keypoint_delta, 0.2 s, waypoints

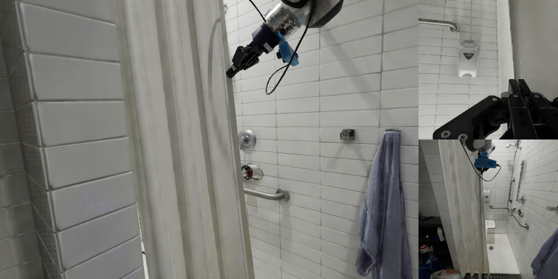R 78 -120 691, -70 57 43, -53 -2 -85, 5. Camera 895, -1 12 99, 100 7 0

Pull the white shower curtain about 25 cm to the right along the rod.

R530496543497497499503499509
